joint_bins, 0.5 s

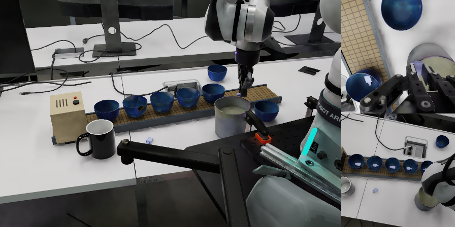R joints 10 31 -8 -144 38 175 -105, 429 -49 132, 2 -2 -100, -95 32 -3, 16. Camera -384 528 667, 79 -30 -54, -36 -93 0

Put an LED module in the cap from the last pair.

92 141 134 141 117 129 88 0
